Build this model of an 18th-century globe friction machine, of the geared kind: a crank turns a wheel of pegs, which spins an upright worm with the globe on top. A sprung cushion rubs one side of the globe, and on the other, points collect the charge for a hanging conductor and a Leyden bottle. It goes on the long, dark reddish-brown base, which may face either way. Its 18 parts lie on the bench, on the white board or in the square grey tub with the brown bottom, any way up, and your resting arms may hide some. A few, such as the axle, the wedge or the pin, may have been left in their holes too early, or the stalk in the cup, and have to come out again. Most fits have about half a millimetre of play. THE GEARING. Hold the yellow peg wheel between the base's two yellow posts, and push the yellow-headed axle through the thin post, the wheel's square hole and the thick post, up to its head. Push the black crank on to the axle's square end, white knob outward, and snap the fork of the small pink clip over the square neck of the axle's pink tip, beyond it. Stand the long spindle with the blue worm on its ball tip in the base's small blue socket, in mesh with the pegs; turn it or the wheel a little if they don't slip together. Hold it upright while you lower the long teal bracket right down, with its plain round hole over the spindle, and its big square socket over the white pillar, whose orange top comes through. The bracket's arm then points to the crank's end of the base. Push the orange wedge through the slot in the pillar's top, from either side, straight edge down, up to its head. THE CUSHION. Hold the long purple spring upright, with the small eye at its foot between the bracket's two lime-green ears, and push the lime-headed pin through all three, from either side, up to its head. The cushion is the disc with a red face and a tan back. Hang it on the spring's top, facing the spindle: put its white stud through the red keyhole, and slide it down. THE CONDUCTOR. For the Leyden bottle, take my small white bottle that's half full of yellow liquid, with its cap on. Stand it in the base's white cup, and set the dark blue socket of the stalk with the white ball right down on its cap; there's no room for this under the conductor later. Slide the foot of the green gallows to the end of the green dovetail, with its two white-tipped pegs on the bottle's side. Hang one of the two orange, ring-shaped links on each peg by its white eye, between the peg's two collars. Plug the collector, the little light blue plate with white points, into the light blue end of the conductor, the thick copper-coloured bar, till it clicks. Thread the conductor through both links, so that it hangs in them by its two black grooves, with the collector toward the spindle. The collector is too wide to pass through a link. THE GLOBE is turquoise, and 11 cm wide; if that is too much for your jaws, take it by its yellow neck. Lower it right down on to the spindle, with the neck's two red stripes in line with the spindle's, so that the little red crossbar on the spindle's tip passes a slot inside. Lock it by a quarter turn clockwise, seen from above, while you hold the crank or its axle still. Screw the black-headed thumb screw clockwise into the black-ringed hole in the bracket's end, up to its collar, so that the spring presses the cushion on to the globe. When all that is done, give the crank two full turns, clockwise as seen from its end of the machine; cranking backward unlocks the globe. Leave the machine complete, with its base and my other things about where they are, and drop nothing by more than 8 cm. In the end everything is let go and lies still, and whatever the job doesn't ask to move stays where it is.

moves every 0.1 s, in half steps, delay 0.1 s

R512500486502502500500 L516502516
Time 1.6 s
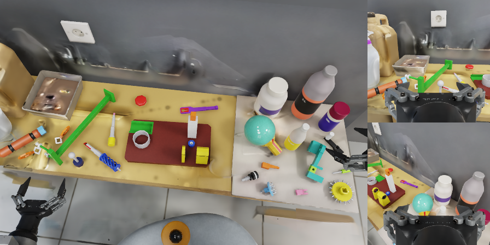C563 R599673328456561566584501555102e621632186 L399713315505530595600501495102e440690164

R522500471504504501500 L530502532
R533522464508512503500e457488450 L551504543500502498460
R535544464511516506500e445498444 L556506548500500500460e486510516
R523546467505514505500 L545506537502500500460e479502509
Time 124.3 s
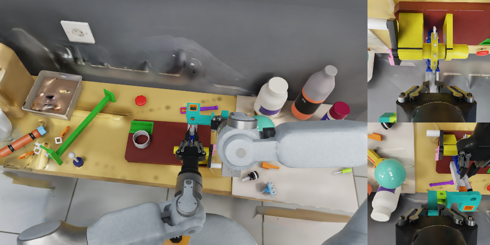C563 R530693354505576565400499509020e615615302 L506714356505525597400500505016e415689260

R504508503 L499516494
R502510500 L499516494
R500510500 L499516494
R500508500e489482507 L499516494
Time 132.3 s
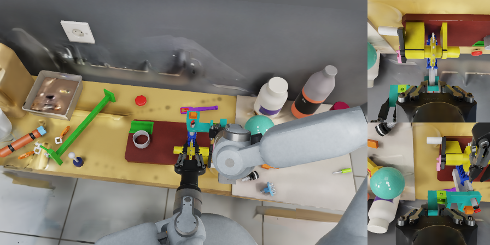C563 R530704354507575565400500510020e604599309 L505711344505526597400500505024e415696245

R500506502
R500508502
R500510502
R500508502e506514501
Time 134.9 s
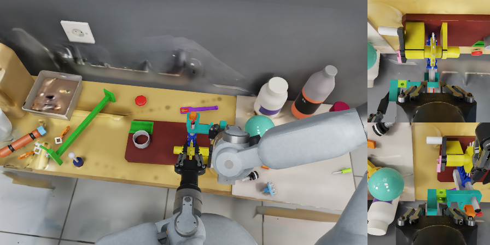C563 R530706355507575566400500510030e603602310 L505711344505526597400500505024e415696245

R501502496
R501502496
R501502496
R499494490
R500486484
R497476479
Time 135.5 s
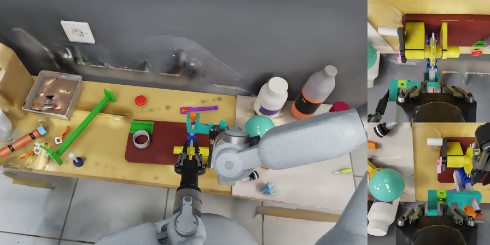C563 R531706354507575566400501510032e604602310 L505711344505526597400500505024e415696245

R497470477
R495468477
R497468477
R510468485
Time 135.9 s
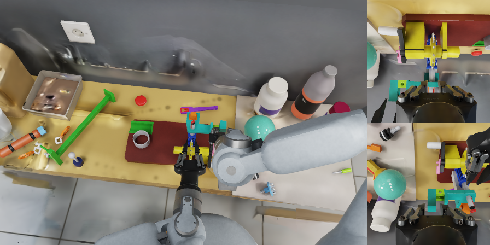C563 R530701349507575566400501510032e605599308 L505711344505526597400500505024e415696245

R525466493
R547480511
R564494521
R556502518
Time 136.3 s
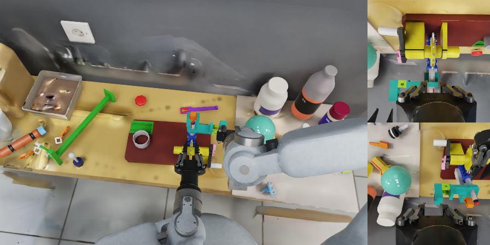C563 R536696349506575566400500509032e613599300 L505711344505526597400500505024e415696245

R557508512
R565512513
R576518508
R574520504505498505500
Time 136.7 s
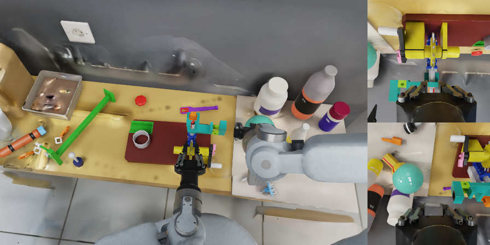C563 R548698352506575566400501508032e626605285 L505711344505526597400500505024e415696245

R571522498509492507500
R557524486511484510500
R538518487516478512500
R537520483518478515500
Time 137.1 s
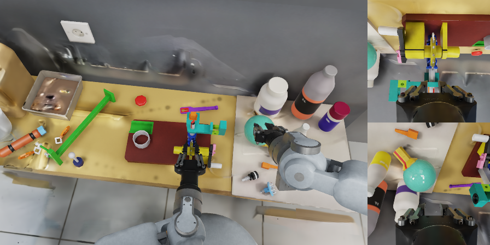C563 R559700353494568573400496495032e639623255 L505711344505526597400500505024e415696245

R543522484516478514500e487548333
R551524485517478510500e483500376
R555526485517478506500
R553532479515478506500
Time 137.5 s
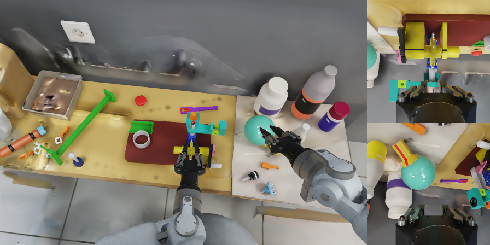C563 R564702351471554579404489473032e637635222 L505711344505526597400500505024e415696245

R553532481518476504500
R553536481516474502500e498476484
R553538479516474500500e505476505
R552540475516472498500
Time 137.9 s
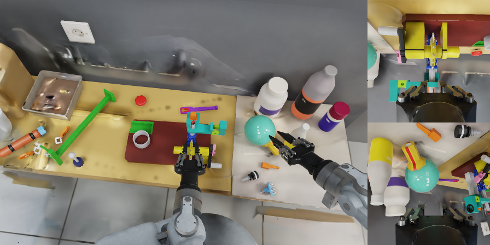C563 R571706347452541578413491452032e636632214 L505711344505526597400500505024e415696245

R550546473514472498500
R548548474513470496500
R544548474513470494500
R542552474511470491500
